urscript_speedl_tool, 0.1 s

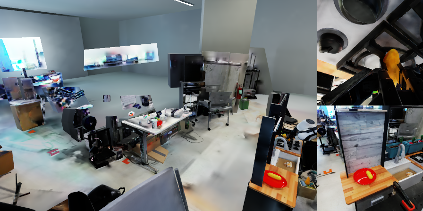R 1406 941 1593, 2 84 54, -100 1 2, 17. Camera 992, 0 33 94, 100 0 0

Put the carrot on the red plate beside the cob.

speedl(in_tool([0.000, 0.000, 0.000, -0.01, -0.01, 0.04]), a=5)
rq_move(254)
